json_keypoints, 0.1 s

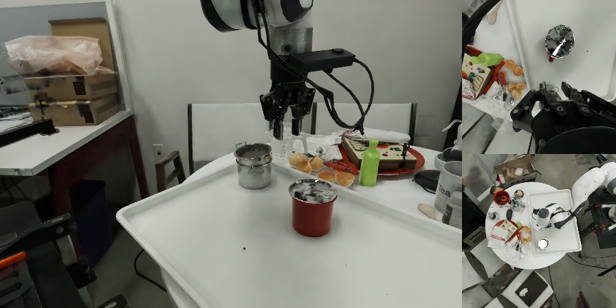R 665 42 175, -2 -1 -100, -98 19 2, 44. Camera 158 -363 403, 59 70 -39, 75 -66 -6
{"arm": {"points": [667.3, 42.6, 295.3, 696.1, 35.9, 174.7, 633.0, 48.0, 176.0]}}

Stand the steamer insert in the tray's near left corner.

{"arm": {"points": [695.6, 85.3, 293.3, 719.5, 76.7, 171.7, 657.4, 89.6, 175.2]}}
